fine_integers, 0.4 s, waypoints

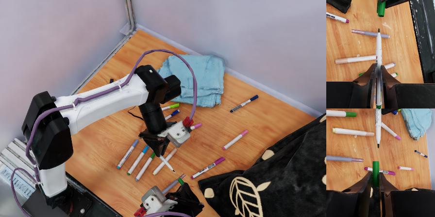R 220 -12 139, 60 61 -51, 74 -20 64, 10. L 267 94 142, -42 -66 -63, -90 24 35, 9. Camera 148 2 772, 36 24 -90, 54 -84 -1
22048,-1225,13942,18631,19710,15462,1050,26726,9390,14233,15206,-16762,2868,932

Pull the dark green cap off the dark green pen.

21202,-3878,8595,25654,18032,12802,0,32286,17344,6892,17532,-17574,6700,0
